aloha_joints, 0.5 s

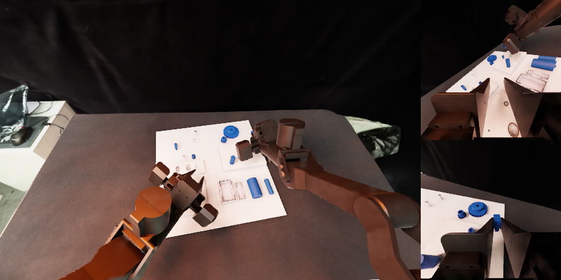R joints 3 115 64 22 -11 -13, 535 -190 73, 84 23 -49, 32 -94 10, 9. L joints -36 94 35 37 -6 18, 367 6 109, 82 -46 -35, -57 -76 -33, 25. Camera 164 -24 556, 59 -2 -81, -2 -100 1
[-0.631, 1.632, 0.618, 0.654, -0.105, 0.317, 0.29, 0.055, 2.005, 1.109, 0.378, -0.185, -0.220, 0.10]

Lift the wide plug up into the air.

[-0.631, 1.632, 0.618, 0.654, -0.105, 0.317, 0.30, 0.031, 2.040, 1.008, 0.627, -0.235, -0.160, 0.02]
